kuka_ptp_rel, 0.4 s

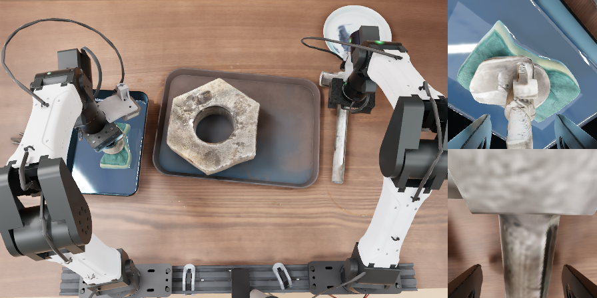R joints -3 127 93 -56 1 6, 412 -274 20, -2 0 -100, -16 -99 0, 56. L joints 9 103 74 -61 -1 60, 317 305 91, -1 1 -100, -78 -63 1, 47. Camera 28 40 913, 30 -1 -95, -2 -100 1

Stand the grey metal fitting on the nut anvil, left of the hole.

R: GRIP(55.8)
L: PTP_REL {A1 0.00, A2 -0.01, A3 -0.02, A4 0.17, A5 -0.08, A6 0.00}
L: GRIP(0.0)
